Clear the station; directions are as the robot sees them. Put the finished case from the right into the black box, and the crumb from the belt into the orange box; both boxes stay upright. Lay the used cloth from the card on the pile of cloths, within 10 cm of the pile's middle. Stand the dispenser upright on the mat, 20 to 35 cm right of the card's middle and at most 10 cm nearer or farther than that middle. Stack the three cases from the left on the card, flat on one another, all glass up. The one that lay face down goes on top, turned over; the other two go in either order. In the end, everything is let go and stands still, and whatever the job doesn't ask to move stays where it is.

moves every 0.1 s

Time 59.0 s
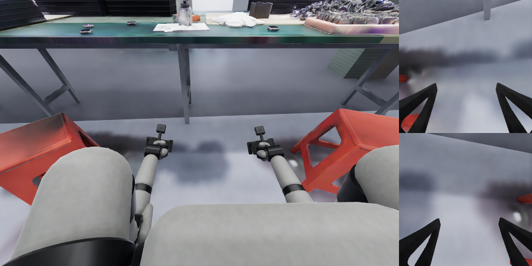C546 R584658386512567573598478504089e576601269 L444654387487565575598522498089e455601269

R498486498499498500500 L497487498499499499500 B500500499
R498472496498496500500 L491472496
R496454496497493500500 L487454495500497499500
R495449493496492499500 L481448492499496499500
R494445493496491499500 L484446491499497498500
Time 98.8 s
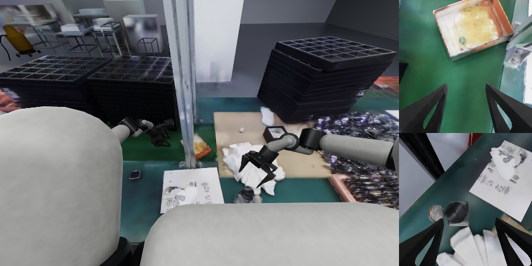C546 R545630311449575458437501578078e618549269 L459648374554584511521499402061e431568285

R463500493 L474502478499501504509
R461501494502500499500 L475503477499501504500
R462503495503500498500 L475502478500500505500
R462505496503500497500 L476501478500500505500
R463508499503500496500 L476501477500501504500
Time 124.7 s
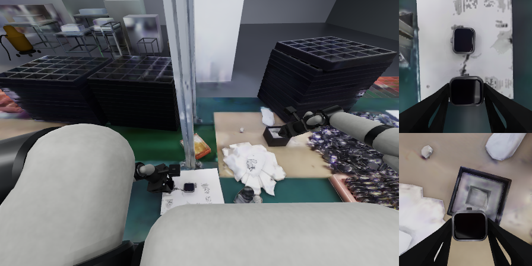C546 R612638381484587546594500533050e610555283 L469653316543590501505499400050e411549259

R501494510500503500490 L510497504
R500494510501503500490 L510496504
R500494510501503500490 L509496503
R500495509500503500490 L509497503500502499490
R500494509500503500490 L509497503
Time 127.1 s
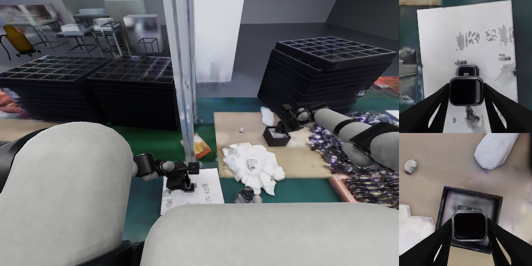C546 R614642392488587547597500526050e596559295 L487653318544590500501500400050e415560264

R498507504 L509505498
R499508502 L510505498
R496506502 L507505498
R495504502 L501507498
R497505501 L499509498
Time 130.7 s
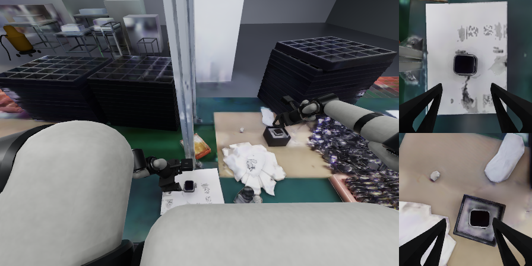C546 R607628390479584551594502535071e606552287 L480646317543590502508499400073e412550261

R485489472504491504500 L469501502500494501500
R483490472504490504500 L469501501499494501500
R481488473504490504500 L469501501499494501500
R480486474504490504500 L470500502500494502500
R480486474504490504500 L469500501500493502500
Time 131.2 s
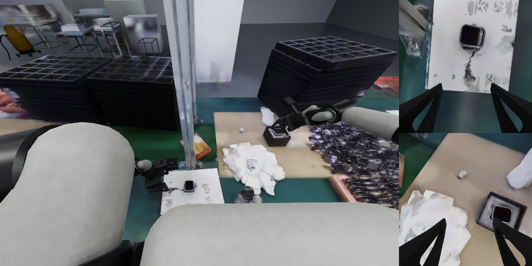C546 R596622378464577553586505552071e616545274 L466647317541591506518498402073e410543258

R480487475504490504500 L470500501500494501500
R478487474504490505500 L469500502500494501500
R477487474504489505500 L469500502500494502500
R477487473504489505500 L470500501500494501500
R478487474504490505500 L471500502500494501500
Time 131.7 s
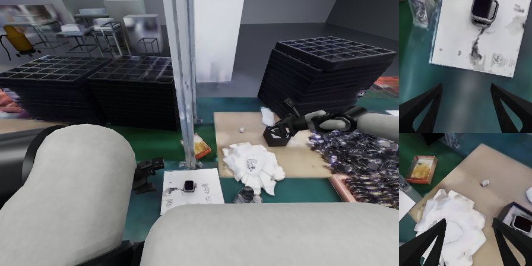C546 R584614367448568551574505567071e620537265 L452648317539592509528497404073e410538256

R477487474503490505500 L469500501500493502500
R477487474503489505500 L471499502500494501500
R476486475504489505500 L470499502500494501500
R477488475505490504500 L470500501499494501500
R475489474505490505500 L471500500499494501500
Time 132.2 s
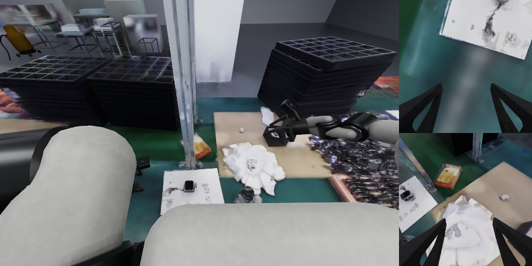C546 R571607355434559546560504580071e621531259 L437648318536592513538498408073e410535255

R474490475504490506500 L471499501500494501500
R474490476504490506500 L471499501500494501500
R473490476505491506500 L471499501499495501500
R472491476505491506500 L472499501499495501500
R471492477505492506500 L472499500499494500500
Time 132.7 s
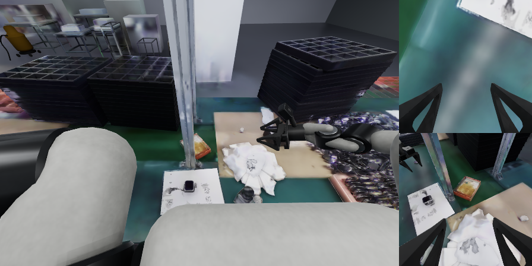C546 R558601344421547539545501589071e622528257 L423649319533593517548499412073e410534254

R471492479505492507500 L472500499499494500500
R470493479505492507500 L472500499499495501500
R470495480505493507500 L473499500499495501500
R468494481505493508500 L473499500499494500500
R466494481505493509500 L473499500499494500500
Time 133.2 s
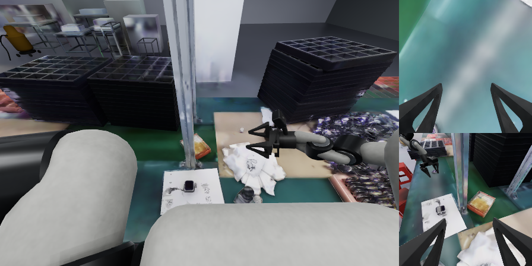C546 R543598335411533532533496594071e622532257 L409650318529594519557499418073e409535255

R465495482505494510500 L473500500499495500500
R465496482505494510500 L474500501500495500500
R465497482505495510500 L475500501500495500500
R464497483505495510500 L477501500499495499500
R464497483505495511500 L476500501499494499500
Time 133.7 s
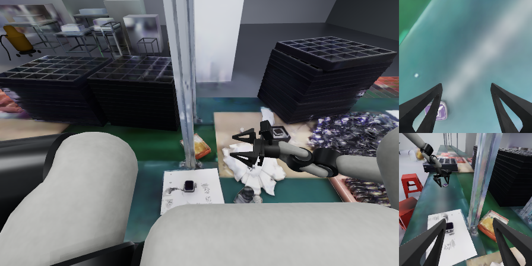C546 R526597327405515526524490596071e621543260 L394650318526594521564500424073e409537255

R464497484505495511500 L475500501499494500500
R465499485505496510500 L476501501500495500500
R466499485505496510500 L477501501500495499500
R466499485505496511500 L477501500499495499500
R466499486505496510500 L477501501499495499500
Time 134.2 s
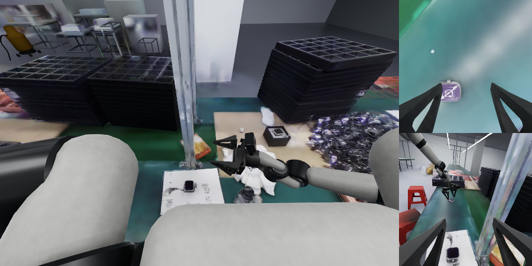C546 R509596319402496518519483597071e618560263 L380651318522595523572500430073e409541256

R478499491502497507500 L487501501500497499500
R482498492502498506500 L491501500500497499500
R483500492503498505500 L490500501500497499500
R481500492502497506500 L487500501
R485498494501498505500e491520497 L490499501500498500500
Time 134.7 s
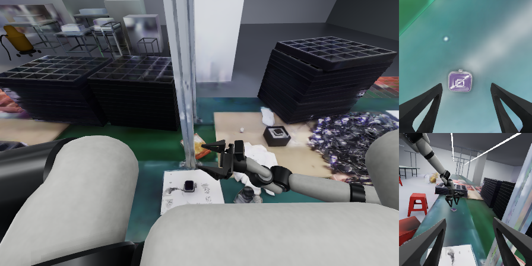C546 R500596316402486514517480597071e613571264 L373651319520595524576501435073e409545257

R488499494502498503500e493516496 L495500500
R490499495502499503500 L496501500499499499500
R490498496501498503500 L494500500
R492498497 L496499500500499500500
R493499497501499502500 L497500499
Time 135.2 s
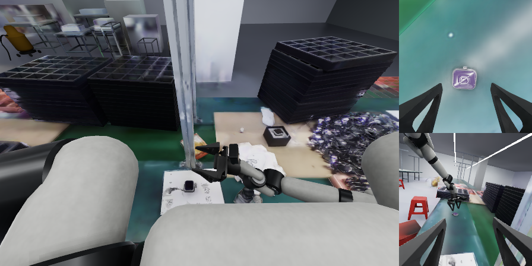C546 R496595313402481511515479597071e610577263 L371651319520595524577501436073e409547257

R493499497 L496499500499499500500
R493500497501499502500 L495499500
R496500498 L498499501
R498500499
hold
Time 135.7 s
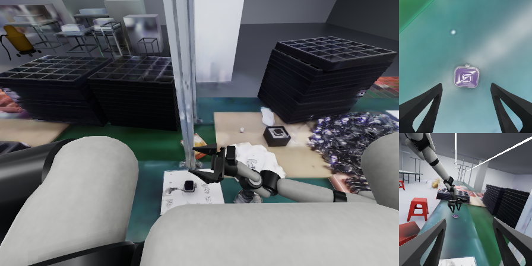C546 R494595313403479510515478596071e608579263 L369652319519595524577501437073e409548257

hold
hold
hold
hold
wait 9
L501505501500504499500
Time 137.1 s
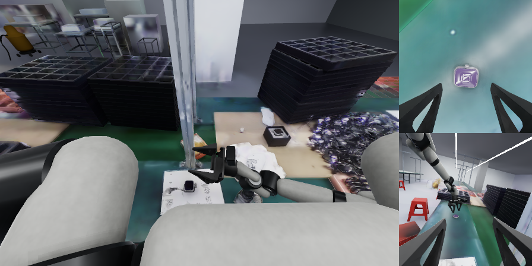C546 R494595312403479510515478596071e608579263 L369652319520595524577500436073e409548257

L501511502500508499500
L504516501500506499500
L507518499
L505514499
L502508500
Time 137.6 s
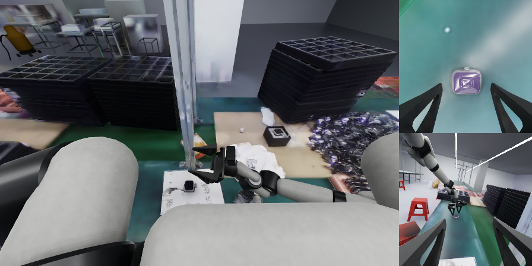C546 R494595312403479510515478596071e608579263 L369658319521595522573499432073e411556259

L501506501
L502507501
L503508500
L503508499
L502506500
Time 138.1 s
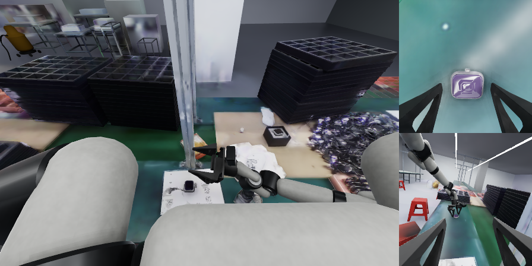C546 R494595312403479510515478596071e608579263 L369662319521595522573499432073e412560260

L502503501501501499460
L502501501501501499460
L502500500500501500460
L501499499500501500460
L500499500500501500460
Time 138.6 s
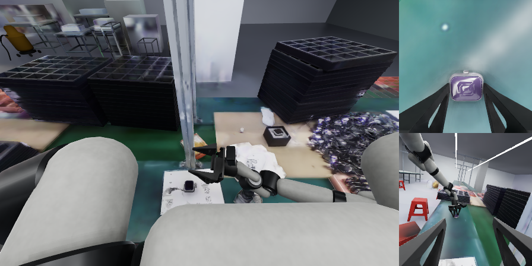C546 R494595312403479510515478596071e608579263 L369662319522595522573499431050e412561260

L501499500501501500460
hold
hold
hold
hold
L502487501
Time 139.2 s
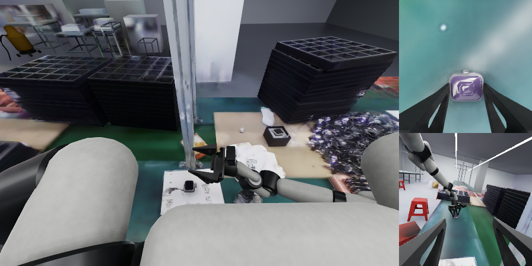C546 R494595312403479510515478596071e608579263 L371662319523595522572499430050e412560260

L502475501
L505468502499498497490
L510467502497497494490
L522472504496498491490
L529478501495499488490
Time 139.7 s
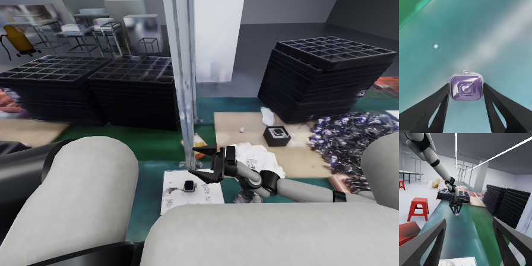C546 R494595312403479510515478596071e608579263 L379651319534592518573487432050e409548258

L530481500495498487490
L529480500495498488490
L529479501495498488490
L530479502495498488490
L529480501495498487490
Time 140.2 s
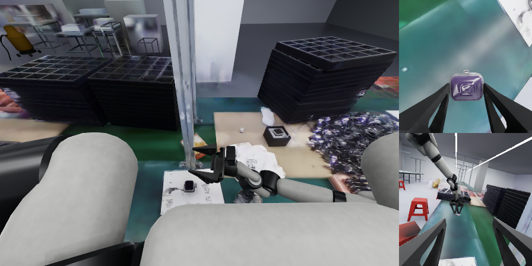C546 R494595312403479510515478596071e608579263 L396643318554583512569464437050e409542257

L530480501495498487490
L530480500495498487490
L531480501495498487490
L531480501495498487490
L531480501495499487490
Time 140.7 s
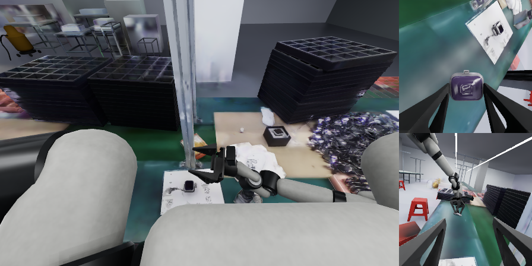C546 R494595312403479510515478596071e608579263 L412635318572569507560443444050e409538257

L531480500495499487490
L531480501495498488490
L531480500495498487490
L531480501495498487490
L530481500495498487490
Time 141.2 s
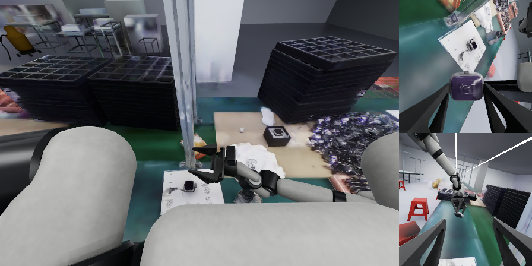C546 R494595312403479510515478596071e608579263 L428627317586551504547426452050e409536257

L532480500495498487490
L531480501495498487490
L531480501495499487490
L531480501495499487490
L534480501495498486490
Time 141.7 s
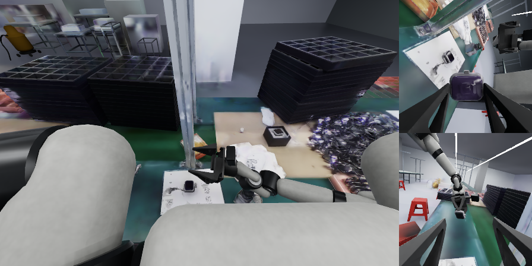C546 R494595312403479510515478596071e608579263 L444619317595531503530413461050e410536257

L534480501495498486490
L533481500495499486490
L533480501496499486490
L533480501495498486490
L533480500495498486490
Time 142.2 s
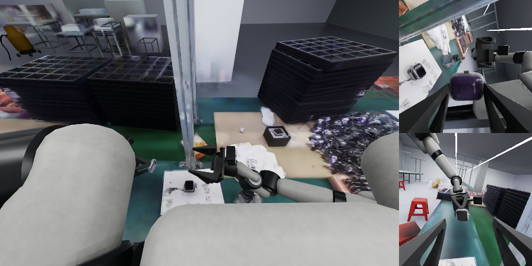C546 R494595312403479510515478596071e608579263 L460611316600507505509405470050e410538257

L532481500495499486490
L533482501495499487490
L532483501495498487490
L520489500497499492490
L516491500497500494490
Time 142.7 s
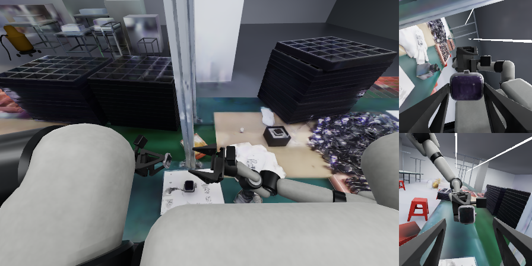C546 R494595312403479510515478596071e608579263 L474603316599487508489403477050e410541258

L517491501497499494490
L519491500497499493490
L515493500498499495490
L511494501498499496490
L509494501499500496490
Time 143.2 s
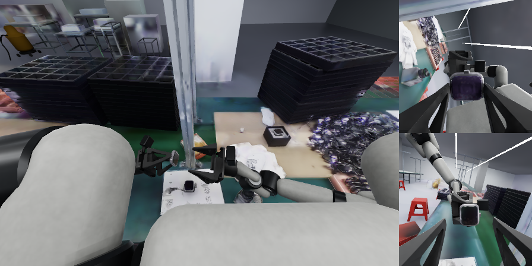C546 R494595312403479510515478596071e608579263 L480600316597478510481404480050e410543258

L509495500499500497490
L509495500499500497490
L508496501499500497490
L508496501499500497490
L507496500
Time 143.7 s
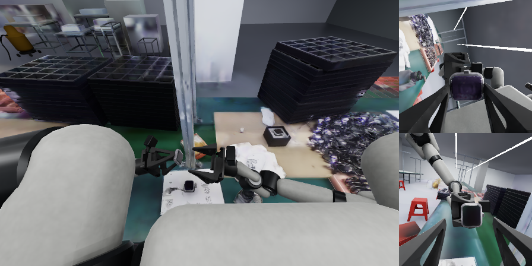C546 R494595312403479510515478596071e608579263 L484598316596473510475405482050e410544258

L505497500
L502499501
hold
L501499501
hold
hold
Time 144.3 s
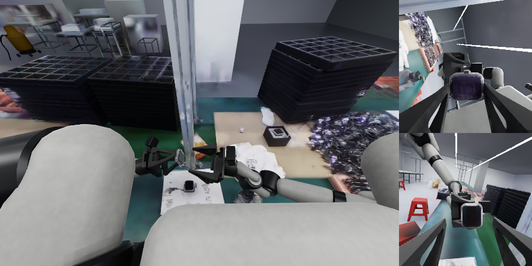C546 R494595312403479510515478596071e608580263 L485598316596473510475405482050e410545258

L500498501
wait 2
R493500504
R486501507
R488499506
R490499504
R490501504
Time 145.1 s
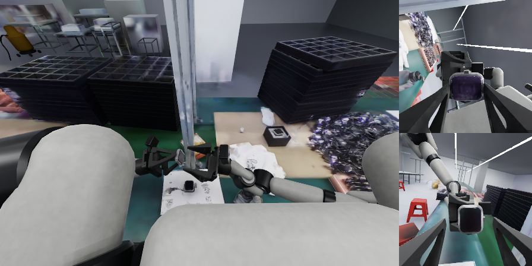C546 R489596314403479510515478596071e605583265 L485598316596473511475405482050e410545258

R490501504
R493499503
R494500502
R493501502
R493501502
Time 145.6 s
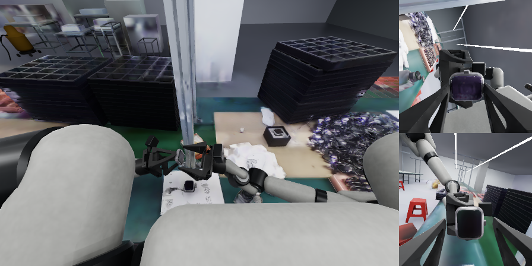C546 R485597316403478510515478596071e602586266 L485598316596473511475405482050e410545258

R493501502
R494501501
R497500501500501499460
R499500500500501499460
R500500500500500500460
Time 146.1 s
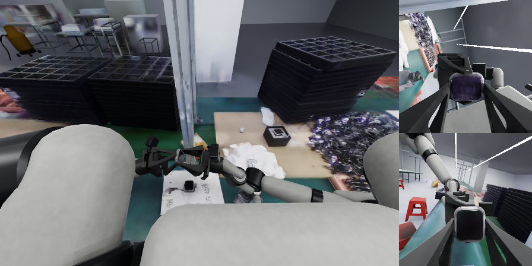C546 R483597316403479510515477596043e600587266 L485598316596473511475405482050e410545258

R500499500499500500460
R500499500499500500460
R501498500500500500460
hold
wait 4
L500499500499499500522
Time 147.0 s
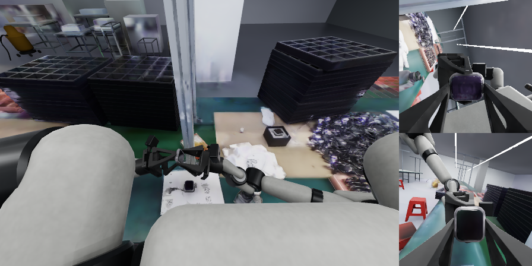C546 R483597316403479510515477596043e600587266 L485598316596473511475405482050e410545258

L501499500499499500522
L501499500500500500520
hold
hold
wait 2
R506498499 L495500501
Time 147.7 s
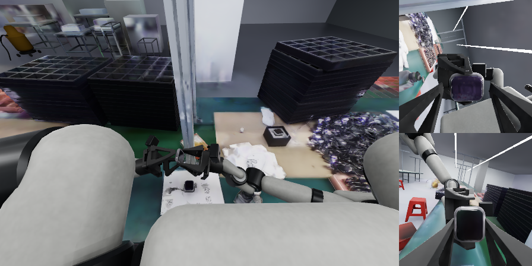C546 R484597316403479510515478596043e601586266 L485598316596473511475405483070e410545258

R512496497 L489501502
R515501498499500497490 L485503502
R514506499499501494490 L485501503
R511515501497501488490 L486502502
R508522501496500483490 L485502503
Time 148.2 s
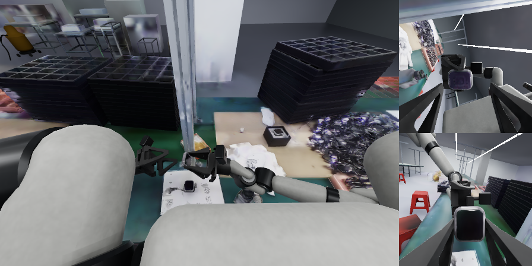C546 R489602315401492511512479597043e607580265 L478600317596474511476404482070e410545258

R508523503496500481490 L485502503500499499500
R508522504497501482490 L486502504
R507523503497501482490 L485503504499498499500
R507524503497500482490 L484503505500497499500
R507522503497500482490 L484503505500495499500
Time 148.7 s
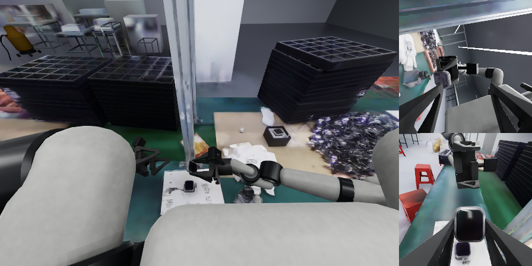C546 R493615316404525511507484598043e610572268 L471602319595474514476404482070e410546258

R507522503497500482490 L483504506500494499500
R506522502497500482490 L482503508500494499500
R506522503497500482490 L481503509500494500500
R505520502497499483490 L482502509500493499500
R504519502497499483490 L482502508501493499500
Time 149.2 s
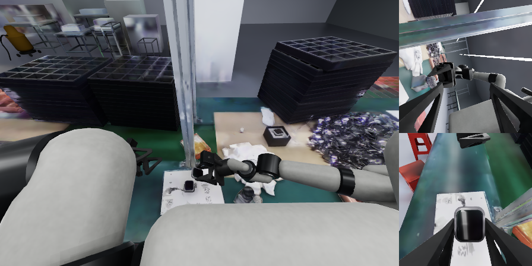C546 R498628316418556508503490599043e609568273 L463605323593474524478404480070e410546258

R504520502497499483490 L482503507501493499500
R504521503497499483490 L482503508500493499500
R504522504497499482490 L482503508500493499500
R505521504497499483490 L482502508500494499500
R501510503499499490490 L489500505501496499500
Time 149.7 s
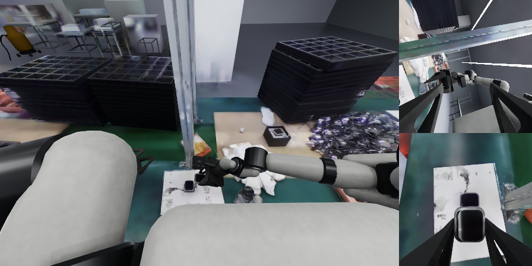C546 R500639317437578503500496600043e603568280 L454607326591474534481404478070e410548257

R501510503499500491490 L491500505501496499500e498505495
R503513503499500490490 L492500505501496499500e498506495
R503512503499499491490 L491504501499497500500
R501508503499499493490 L493505499498498500500
R501507503499500494490 L494501502499498499500
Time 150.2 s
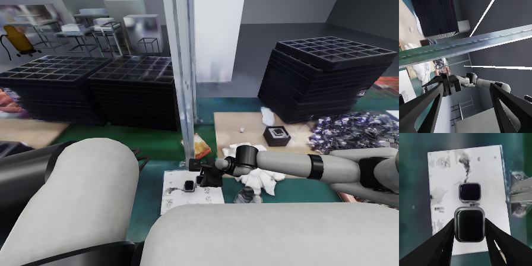C546 R502645317449586501500499600043e599569284 L451608328589473537481405477070e410550256

R501506502499500494490 L495499503500498499500
R502507501499500494490 L495499503
R501507502499499494490 L496500503500498499500
R501507502499499494490 L496500503500497499500
R500503503500500497490 L497499502
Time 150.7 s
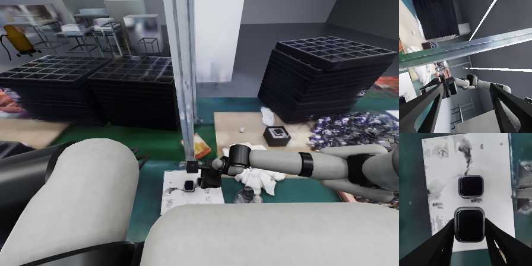C546 R503648317457590499500501600043e595570287 L449608329588473540481405476070e410550256

R499500502 L498499501
L499499501
L499499501
R500499502 L498499501
R500499502
hold
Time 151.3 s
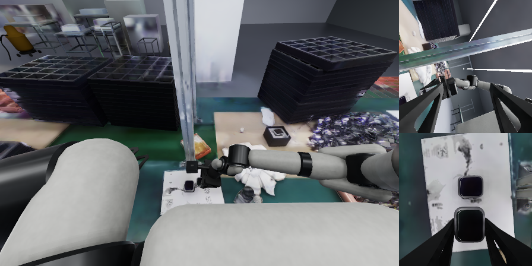C546 R503648317458591499500501600043e594571287 L449609329587473541482405476070e410550256

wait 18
R489501501
R477503501
R469502500
R471501499
R478501500
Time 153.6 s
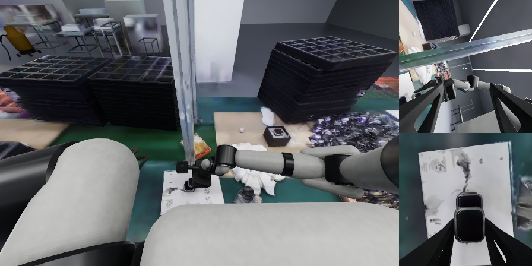C546 R493650318458591499499501600043e587575290 L449609329587473541482405476070e410550256

R487501500
R490503500500499500490
R492505501
R491504499
R493502496
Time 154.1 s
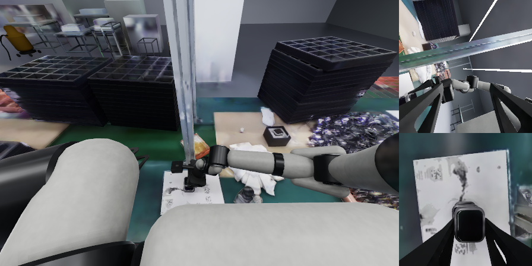C546 R489651320459591500499500600043e582577291 L449609329587473541482405476070e410550256

R496505496
R498507497
R498508496
R498507496
R498504496
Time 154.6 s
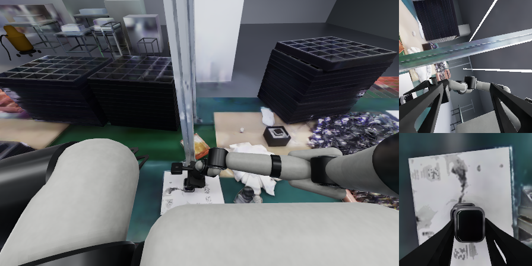C546 R489655320459591500499500600043e581579291 L449609329587473541482405476070e410550256

R499502496
R498500496
R498500496
R498500496
R498500496
R498500497
hold
